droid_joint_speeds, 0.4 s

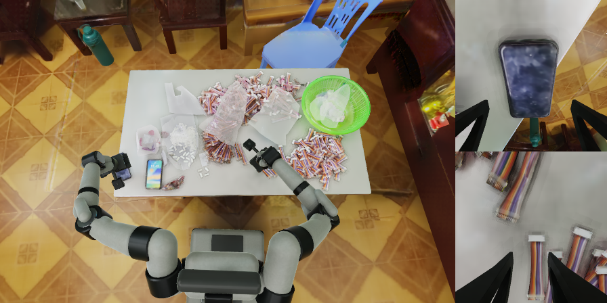R joints -32 38 -44 -101 31 71 -17, 455 -136 45, 15 18 -97, 72 -70 -2, 36. L joints -38 61 -41 -61 -89 -54 -13, 410 507 54, 16 9 -98, -42 91 2, 89. Camera 67 -21 1280, 33 2 -94, 3 -100 -1

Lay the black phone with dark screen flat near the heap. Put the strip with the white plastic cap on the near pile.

[0.00, -0.01, 0.00, 0.02, 0.02, 0.01, 0.00, 0.59, 0.00, 0.00, 0.00, 0.00, 0.00, 0.00, 0.01, 0.01]
